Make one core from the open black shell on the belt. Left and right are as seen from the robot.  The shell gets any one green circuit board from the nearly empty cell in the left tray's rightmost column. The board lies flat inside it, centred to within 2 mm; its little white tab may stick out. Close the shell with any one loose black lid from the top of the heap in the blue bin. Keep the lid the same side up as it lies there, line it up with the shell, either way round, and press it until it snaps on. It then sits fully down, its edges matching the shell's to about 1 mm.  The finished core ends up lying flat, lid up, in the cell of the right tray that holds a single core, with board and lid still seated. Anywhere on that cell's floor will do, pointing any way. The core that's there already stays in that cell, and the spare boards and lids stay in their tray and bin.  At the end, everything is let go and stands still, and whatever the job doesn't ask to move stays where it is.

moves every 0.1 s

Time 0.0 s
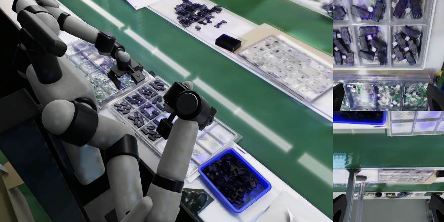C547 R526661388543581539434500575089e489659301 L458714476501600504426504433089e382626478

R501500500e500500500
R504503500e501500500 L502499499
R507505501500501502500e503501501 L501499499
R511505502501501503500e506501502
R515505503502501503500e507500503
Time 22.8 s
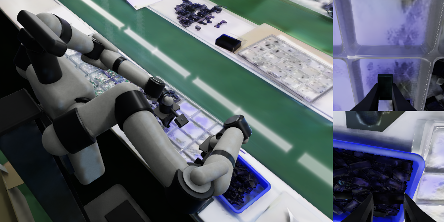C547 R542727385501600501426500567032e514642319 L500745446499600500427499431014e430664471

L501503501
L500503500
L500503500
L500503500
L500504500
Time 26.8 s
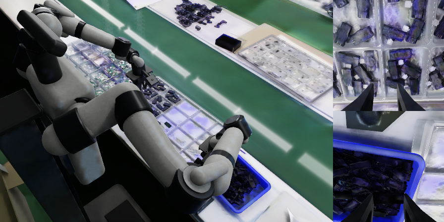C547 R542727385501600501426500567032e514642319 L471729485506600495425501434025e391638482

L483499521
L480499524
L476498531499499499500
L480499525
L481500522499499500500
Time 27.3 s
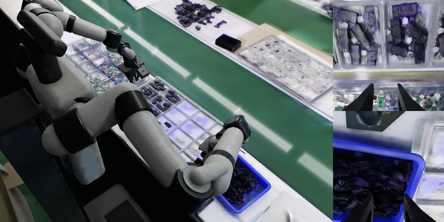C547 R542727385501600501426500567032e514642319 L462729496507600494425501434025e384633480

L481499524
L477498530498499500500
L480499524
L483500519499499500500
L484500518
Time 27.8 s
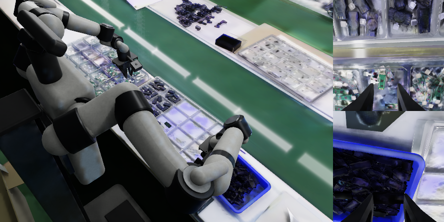C547 R542727385501600501426500567032e514642319 L454729506508599491424501435025e380631479

L483500522499499499500
L483500520
L488500514
L493499508499500500500
L494500507
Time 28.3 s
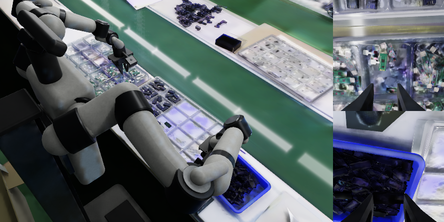C547 R542727385501600501426500567032e514642319 L449729513509599491424501435025e379630479

L494501507
L494502507
L495501507
L496500505
L498502503
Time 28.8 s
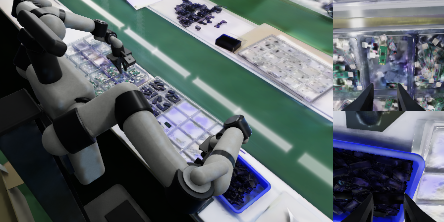C547 R542727385501600501426500567032e514642319 L447730515509599490424500435025e379631479

L499504502
L499505502
L500502502
hold
L502499502
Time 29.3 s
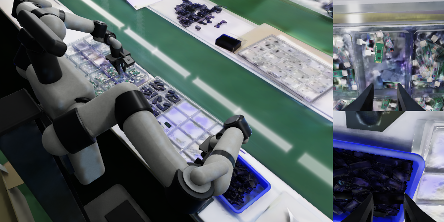C547 R542727385501600501426500567032e514642319 L445731516508599490425499434025e379631479

L502499502
hold
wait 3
L506503496499504500500
L512506493499507500500
L510506493499505500500
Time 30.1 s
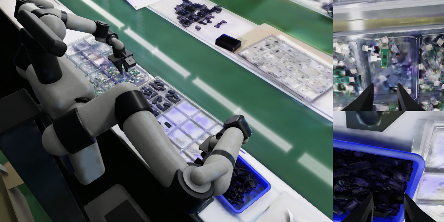C547 R542727385501600501426500567032e514642319 L449732515509599489421500438025e380633479

L506507494499504500500
L502508497500504500500
L502510498499503500500
L501510497
L500509499
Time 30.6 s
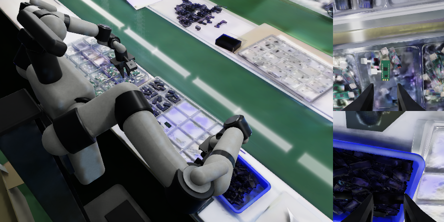C547 R542727385501600501426500567032e514642319 L450736514508599488419500442025e382636480

L500507499
L500506499
L501506500500501500500
L501506500
L501505499
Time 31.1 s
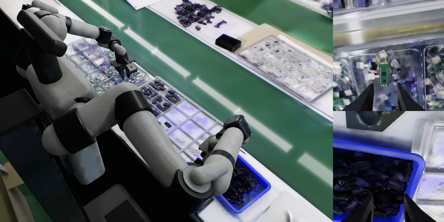C547 R542727385501600501426500567032e514642319 L450739514507599487418499443025e383638481

L501503499
hold
hold
hold
L500502501
L500504501
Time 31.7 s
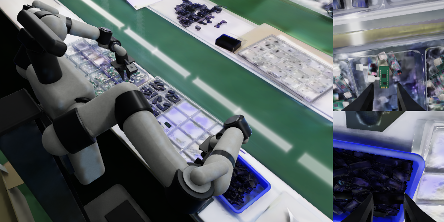C547 R542727385501600501426500567032e514642319 L450740514507599488418499443025e383639481

L500506501
L500506500
L501504500
L501502500
L501501500
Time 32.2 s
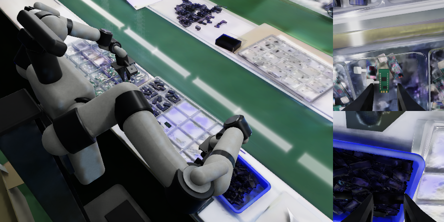C547 R542727385501600501426500567032e514642319 L450742514507599487418499443025e384640481

L500502500
L500502500
L500503500
L501502500
L500500500
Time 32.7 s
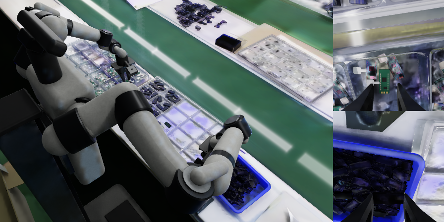C547 R542727385501600501426500567032e514642319 L450743514508599488418499443025e384640481

L500500500
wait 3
L500501500
L500501500500500500488
L500501500500500500488
L500501499500500500493
hold
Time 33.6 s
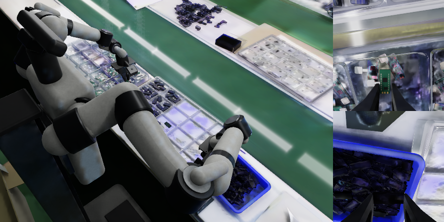C547 R542727385501600501426500567032e514642319 L450743514508599488418499443013e384640481

hold
hold
L499501500500500500493
L500501500500500500493
hold
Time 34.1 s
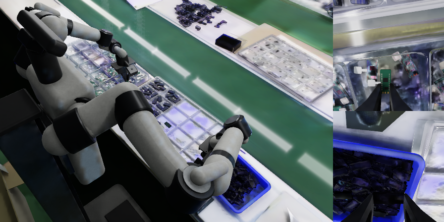C547 R542727385501600501426500567032e514642319 L450743514508599488418499443009e384640481

hold
hold
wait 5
L501481498
L502462497
L507459493500499500500
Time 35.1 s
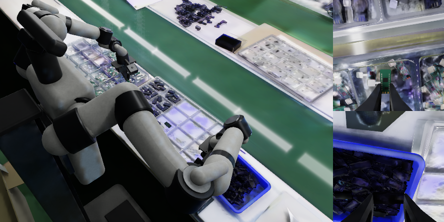C547 R542727385501600501426500567032e514642319 L452736512508599487418500443009e383637480

L506469496502497500500
L513484482501497500500
L517492471
L519494470499498501500
L523493472
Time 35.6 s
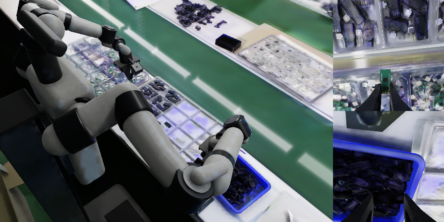C547 R542727385501600501426500567032e514642319 L458730502507599488421499439009e382633480

L525494471500498499500
L524496468
L517496478
L517495479500499499500
L519495476
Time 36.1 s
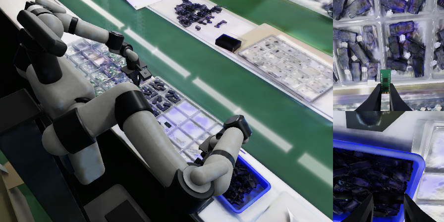C547 R542727385501600501426500567032e514642319 L467730491508599489423499437009e387636481

L523496467500498500500
L520495474
L518496477
L519496474500498500500
L522496468
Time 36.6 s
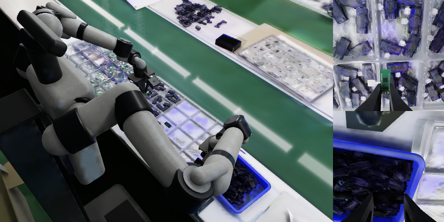C547 R542727385501600501426500567032e514642319 L476730478508599490425499434009e394641482

L519495473
L517496477500499499500
L519497475
L522497467499498500500
L517497473
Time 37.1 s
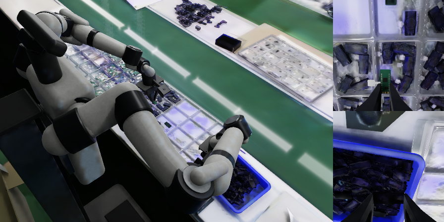C547 R542727385501600501426500567032e514642319 L486728465509599490426500432009e404647482

L515499476
L515502476
L516504473500499500500
L514503478
L508507487
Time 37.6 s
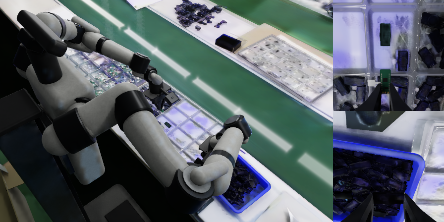C547 R542727385501600501426500567032e514642319 L494729454510599490427500432009e413653480

L505510492
L503510495
L502508495
L503506496
L502506497
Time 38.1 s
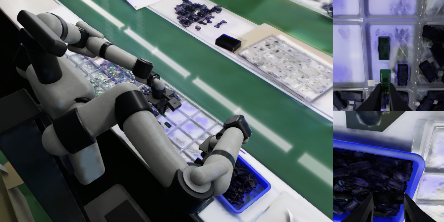C547 R542727385501600501426500567032e514642319 L496733452510599490427500431009e416657479

L501505498
L501505498
L501505498
L500504499
L499502500
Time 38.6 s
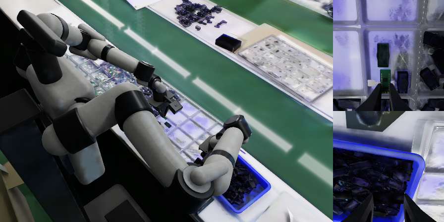C547 R542727385501600501426500567032e514642319 L497735450510599489427500431009e418659478

hold
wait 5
L503506498
L506511497500501501500
L506511495
L505509493
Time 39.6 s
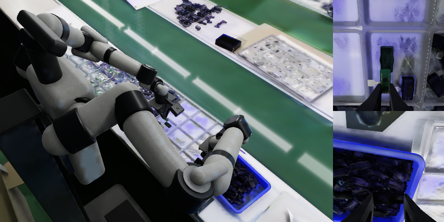C547 R542727385501600501426500567032e514642319 L498739451509599491428500431009e420660477

L504508493
L503508494
L503506495
L504505496
L503503496
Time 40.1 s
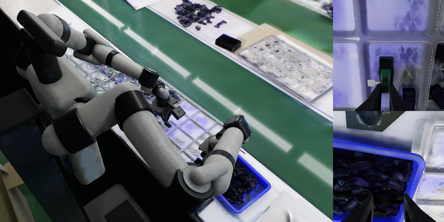C547 R542727385501600501426500567032e514642319 L499742449508599491427499431009e422662475

L503504497
L503504497
L502504496
L502502496
L501501498
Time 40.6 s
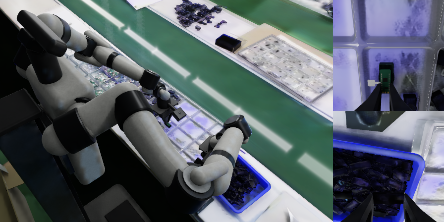C547 R542727385501600501426500567032e514642319 L500743449508599490427499431009e422663475

hold
hold
L501500498
L501500497
L501500497
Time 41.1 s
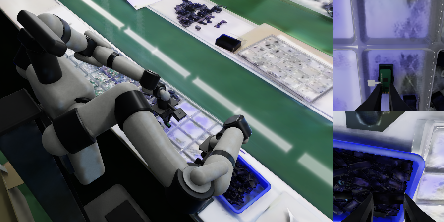C547 R542727385501600501426500567032e514642319 L500743448508599490427499432009e423663475

L500500498
hold
hold
L500500500500500500509
L500500500500500500509
L500500499500500500507
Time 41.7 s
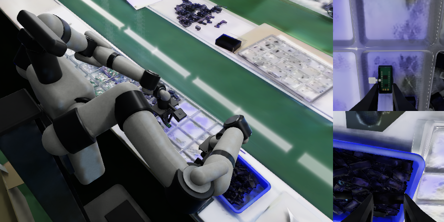C547 R542727385501600501426500567032e514642319 L500743448508599490427499432016e423663475

hold
hold
hold
R493500513 L500489500
R485500527 L499478501
R480499536500501501490 L499471502
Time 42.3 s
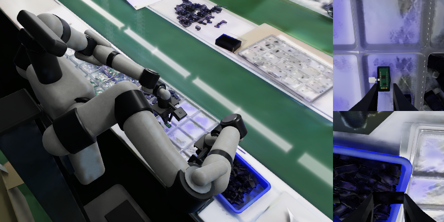C547 R537729390499600500426499567031e515646321 L501739446510599490426500433016e422662475

R491496527 L498480506
R493496526 L493486510
R489498528 L489486513
R482499537501501500490 L488483517
R489497527 L492487513
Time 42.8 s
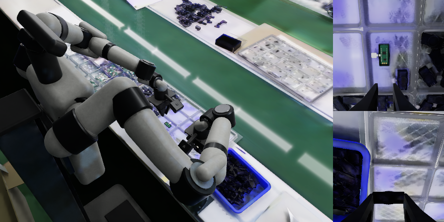C547 R530728404499600501427499568031e517652328 L497732451509599491426500432016e418656478

R490497525501501499490 L486491518
R489499527 L479491523
R482499535500502500490 L474490532
R488497526 L482493524
R490497525 L483494522
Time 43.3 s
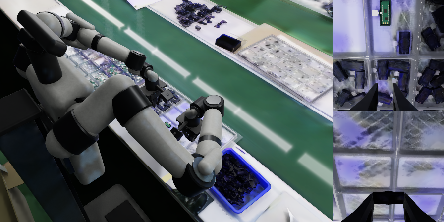C547 R523728417500600501428499570031e518657336 L488729461509599491427500432016e407649481

R488498528 L478494524
R481499535501501500490 L474492529
R486497526e504498519 L481495525
R489498524e505494520 L482494521
R491497529500502498490 L480493522
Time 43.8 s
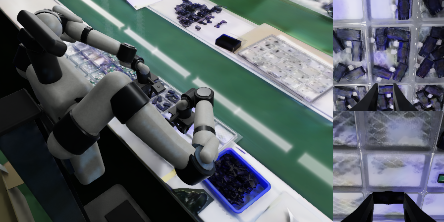C547 R516729429499600500430500571031e519659345 L479728470509599490426500433016e397643482

R486496537 L474493530
R487498525 L481495525
R489500522e502493522 L481494522
R491501524499502499490e503490526 L479493524
R489498530 L476493529
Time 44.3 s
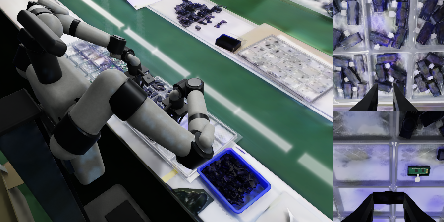C547 R509730441499600498431501573031e519661357 L468726481509599490426500433016e387636481

R490496526 L480495524
R491502517 L490496512
R494508511e500493515 L497496504
R496508506e501489511 L500497502
R499505505 L500497502
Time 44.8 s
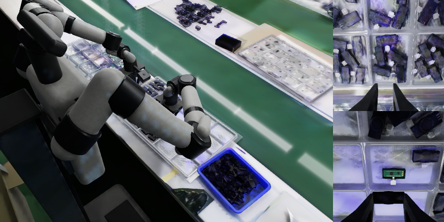C547 R504733446499600498431500572031e519661364 L465726484509599490426500432016e384633480

R503503505 L500497502
R499507502 L500497502
R499507501 L500497502
R498507501e500496503 L500498502
R498507500e501494503
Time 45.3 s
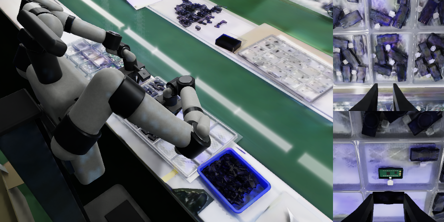C547 R503736447499600499431500572031e518661364 L465725485509599490426500432016e384633480

R500506500
R502502503
R502502502
R501501502
R501500502
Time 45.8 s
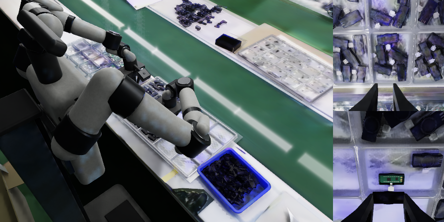C547 R503737447500600499431500572031e518660365 L465725485509599490426499432016e384633480

R502500502
R501500503
R501500502
hold
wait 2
R499503500
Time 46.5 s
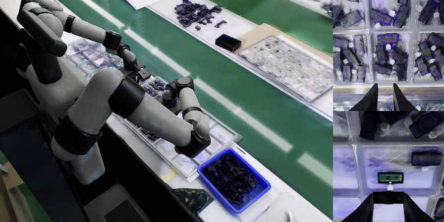C547 R503737447500600500431500572031e518660365 L465725485509599490426499432016e384632480

R498506500501501499490
R498506500
R495508497
R495508497
R495508498
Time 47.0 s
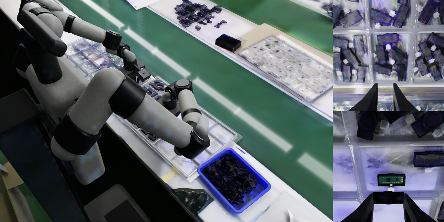C547 R503740447502600501432500573031e518661364 L465725485509599490426499432016e384632480

R496505498
R495504499
R496504499
R496504499
R497503498
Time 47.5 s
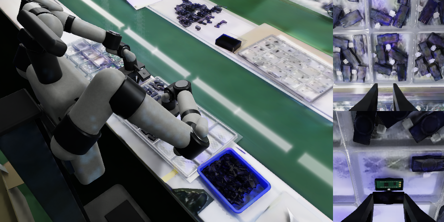C547 R502741447501600501432500573031e518662364 L465725485509599490426499432016e384632480

R498502498
R498503498
R498502499
R499502499
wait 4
R499501499
R498501499
hold
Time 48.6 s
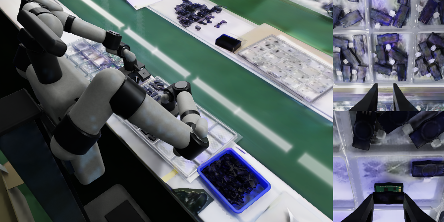C547 R502742447501600501432500573031e518663364 L465725485509599490426499432016e384632480

hold
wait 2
R501501500
R500503500
R499503500
R499503500
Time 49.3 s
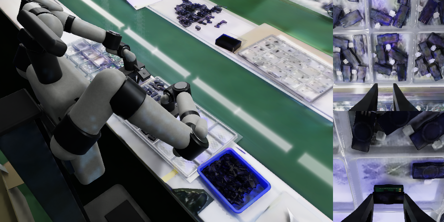C547 R502742447501600501432500573031e517663364 L465725485509599490426499432016e384632480

R500504500
R500504500
R500504500
R500504500
R500505499
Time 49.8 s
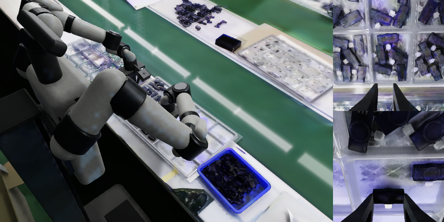C547 R502744447501600501432500573031e517664365 L465725485509599490426499432016e384632480

R500505499
R499504500
R499504499
R500506498
R500507498
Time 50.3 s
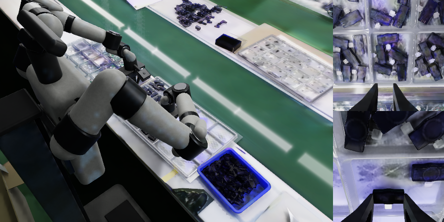C547 R502744448502600502432500573031e517664365 L465725485509599490426499432016e384632480

R500508497
R500500500500500500490
R500500500
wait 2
R500496499
R500491499
R500492500
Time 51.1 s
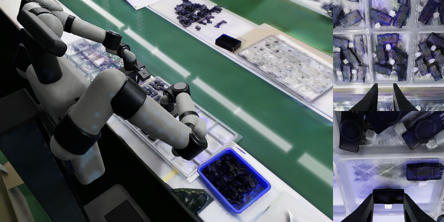C547 R501743448500600503432498573031e517664365 L465725485509599490426499432016e384632480

R501495500
R503497499
R503497499
R503497500
R503497500
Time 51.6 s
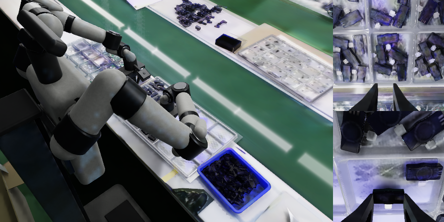C547 R501743448500600502432498573031e517664365 L465725485509599490426499432016e384632480

R502497500
hold
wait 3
R500504500
R500507500
R499507500
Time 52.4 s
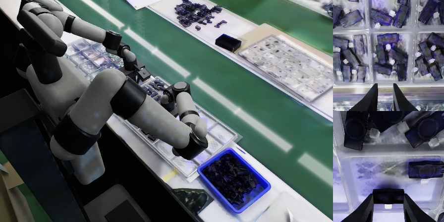C547 R502743448501600502432500573031e517664365 L465725485509599490426499432016e384632480

R501505500
R499503501501500500514
R499503501501500500513
R498503500500500500510
R498503501
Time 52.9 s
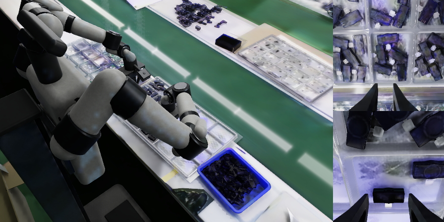C547 R502744448502600502432500573042e517664365 L465725485509599490426499432016e384632480

R498502501
hold
R500491500
R500480500
R499463501
